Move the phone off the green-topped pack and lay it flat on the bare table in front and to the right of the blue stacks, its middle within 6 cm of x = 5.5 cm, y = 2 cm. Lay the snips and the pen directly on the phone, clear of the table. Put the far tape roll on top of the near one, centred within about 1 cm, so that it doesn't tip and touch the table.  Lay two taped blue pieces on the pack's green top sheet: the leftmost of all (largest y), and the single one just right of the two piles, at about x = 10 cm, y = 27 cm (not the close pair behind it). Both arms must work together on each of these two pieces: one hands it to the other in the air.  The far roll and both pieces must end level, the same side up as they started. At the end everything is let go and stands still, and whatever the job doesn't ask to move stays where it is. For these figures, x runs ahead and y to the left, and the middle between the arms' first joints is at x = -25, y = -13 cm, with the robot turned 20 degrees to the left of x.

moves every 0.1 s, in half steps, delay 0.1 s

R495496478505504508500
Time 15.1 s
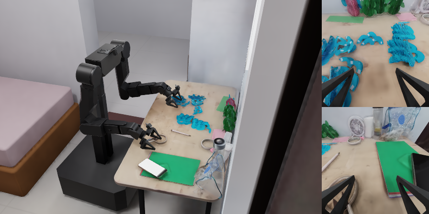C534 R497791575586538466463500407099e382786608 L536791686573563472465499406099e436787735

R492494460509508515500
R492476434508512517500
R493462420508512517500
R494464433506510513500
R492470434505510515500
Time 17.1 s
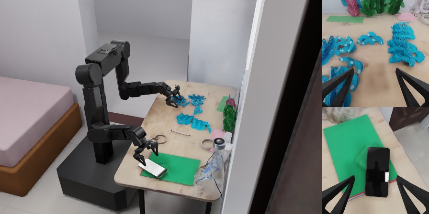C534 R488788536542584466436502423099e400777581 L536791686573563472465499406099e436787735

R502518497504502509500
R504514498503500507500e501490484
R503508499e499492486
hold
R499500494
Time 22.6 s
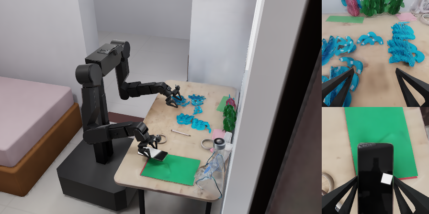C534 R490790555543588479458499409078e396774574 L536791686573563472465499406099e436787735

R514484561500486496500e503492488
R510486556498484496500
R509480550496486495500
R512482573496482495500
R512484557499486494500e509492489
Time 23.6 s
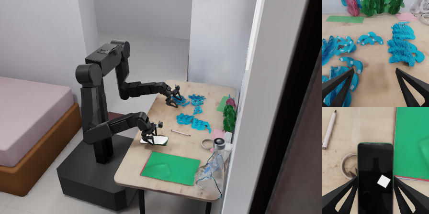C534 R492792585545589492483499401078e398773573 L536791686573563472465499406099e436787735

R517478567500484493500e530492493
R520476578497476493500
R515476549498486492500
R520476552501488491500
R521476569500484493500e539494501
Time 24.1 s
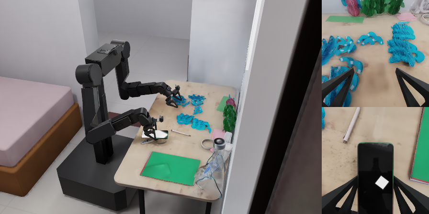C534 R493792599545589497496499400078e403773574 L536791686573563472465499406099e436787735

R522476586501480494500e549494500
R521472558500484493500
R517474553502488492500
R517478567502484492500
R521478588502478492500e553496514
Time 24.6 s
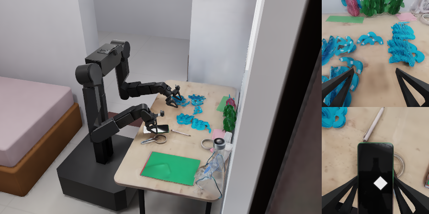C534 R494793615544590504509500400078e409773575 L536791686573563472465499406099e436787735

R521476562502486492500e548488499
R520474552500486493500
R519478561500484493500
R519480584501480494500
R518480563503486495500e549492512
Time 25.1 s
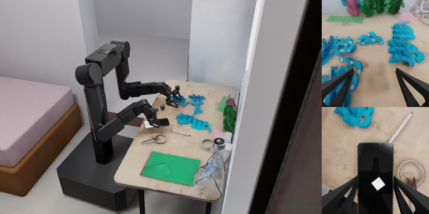C534 R496792629544589510522500402078e416772577 L536791686573563472465499406099e436787735

R520484552500488496500e553484505
R521486553496486495500
R520490559498486496500
R519504561502482497500
R519514542500484496500e535486500
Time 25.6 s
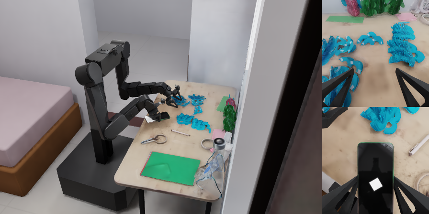C534 R497792644542589517535501406078e425772581 L536791686573563472465499406099e436787735

R517520522499490497500e531480491
R516516508498490496500
R514516492499494497500
R513516487
R512512488497498498500
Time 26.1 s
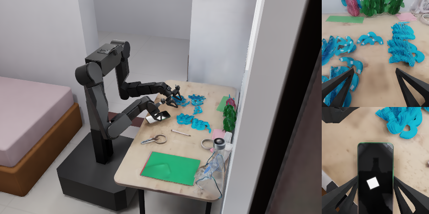C534 R498797650541588522544502410078e429770581 L536791686573563472465499406099e436787735

R510508495e516484486
R508508495e517482484
R513504490
R515504491
R514502492
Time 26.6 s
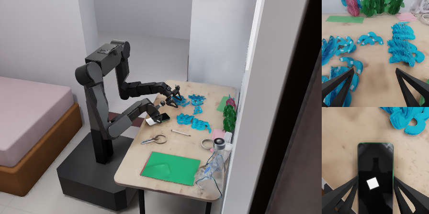C534 R497802650540589522546501411078e430769579 L536791686573563472465499406099e436787735

R511498493
R510498492
R510498492500500500518
R510498492500500500518
R512496488498502499513
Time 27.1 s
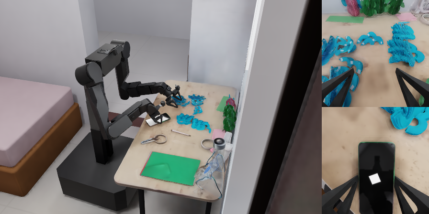C534 R497802651540589523547502412088e430769579 L536791686573563472465499406099e436787735

R512498488
R507498493
R505496496
R503498499
hold
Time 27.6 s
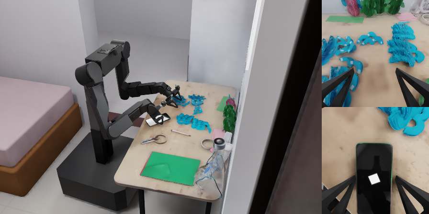C534 R499802650541589522547501411094e431768579 L536791686573563472465499406099e436787735

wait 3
R500472500
R498448499
R494436480503500495494
R483442459504498493494
R471460440e475464433
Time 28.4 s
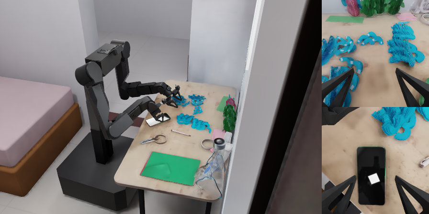C534 R498794644541589521545501411089e430765574 L536791686573563472465499406099e436787735

R471470437499502497492e471460433
R474472439499500494494
R463484446503498499495
R471488459
R472488457503500499494
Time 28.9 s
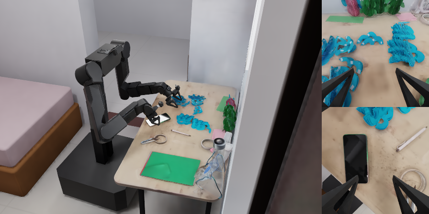C534 R493789627542589518542499409081e422756560 L536791686573563472465499406099e436787735

R466490456503498499494e458464453
R462490436500502500494e447454444
R469492451
R474488463503498499490
R471484459504498498491
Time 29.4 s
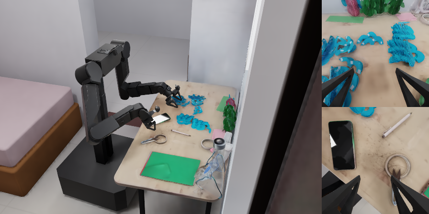C534 R488788615542589519541500409071e412749551 L536791686573563472465499406099e436787735

R466486430498502499495
R470494453
R472496462502500501494
R472496469504498500494
R468498452499502502494
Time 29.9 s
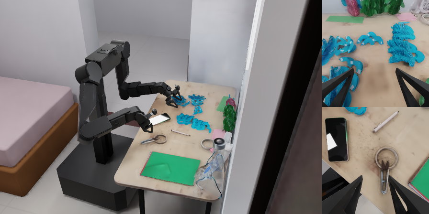C534 R483786600544588519540499409058e402740543 L536791686573563472465499406099e436787735

R475498461
R480500479
R484514488502500501494
R487522494503502502494
R486528496
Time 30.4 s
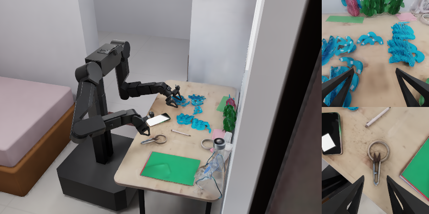C534 R480786594545587519540499408050e395734540 L536791686573563472465499406099e436787735

R489524495
R490524494
R489524495
R487526494
R488520497
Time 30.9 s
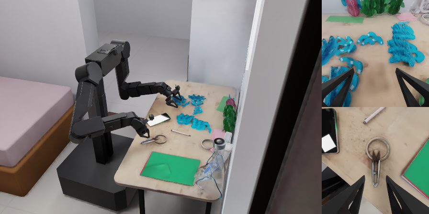C534 R480789593545587519539500408050e394734541 L536791686573563472465499406099e436787735

R489516498
R490512501
R489510503
R489510503
R489510503
R491508504
R495506504
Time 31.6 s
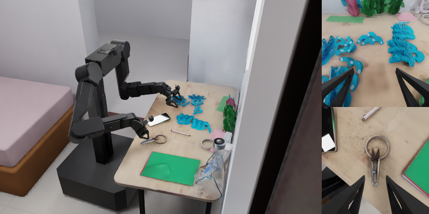C534 R479790592544588519539500408050e394735541 L536791686573563472465499406099e436787735

R496502502
hold
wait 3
R511516505500502500500
R521528508500504500500
R521528511
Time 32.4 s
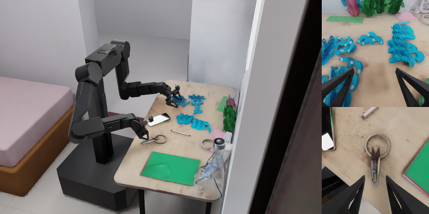C534 R479792592544588517539499408050e394735541 L536791686573563472465499406099e436787735

R517526515
R511526505
R509528505
R507524507
R506516509
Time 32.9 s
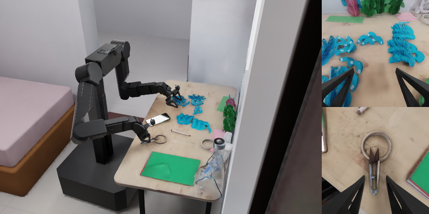C534 R482798593544588517537500407050e396739543 L536791686573563472465499406099e436787735

R507514507
R506518509
R508520510
R506518509
R506510509
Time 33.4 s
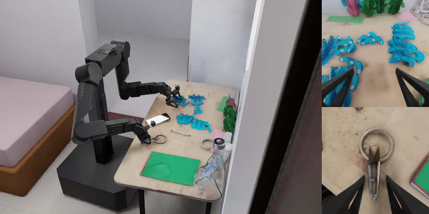C534 R482801593544588517537500407050e397740543 L536791686573563472465499406099e436787735

R506506509
R506504509
R506504509
R505504508500502500495
R505504508500502500495
R504502509503500499490
R502500504503500499490
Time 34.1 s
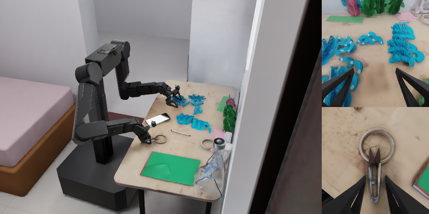C534 R483802594545588517537499407042e398741544 L536791686573563472465499406099e436787735

R501500498500500500490
R501500498500502500490
R501500498500502500490
R502498501500500500490
R502498501500500500490
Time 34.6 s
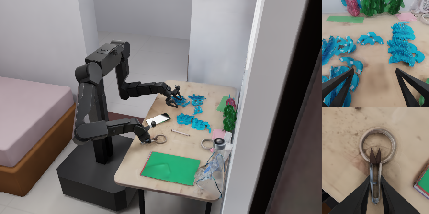C534 R483802594544588517537500407023e398741544 L536791686573563472465499406099e436787735

R502498501501500498490
R502498501500500500491
R500500500500500500495
R502498501500500500495
R500500500500500500495
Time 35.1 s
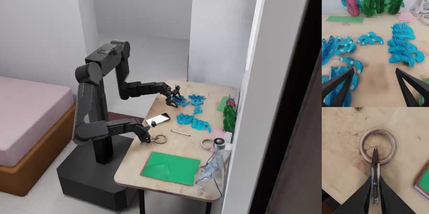C534 R483802594545588517537500407018e398741544 L536791686573563472465499406099e436787735

R502498501500500500505
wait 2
R501476503500498500500
R499452502
R505432529499494497500
R515420552500492493500
R519442573501490491500
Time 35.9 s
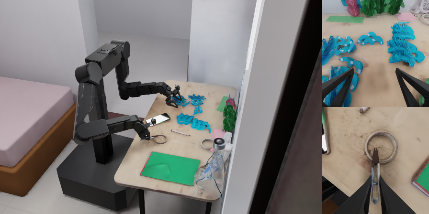C534 R482794597541590517537501407018e400742545 L536791686573563472465499406099e436787735

R520468590502490492500
R513488590502490497500
R505492560501492498500
R508490556501494498500
R510490560499496497500
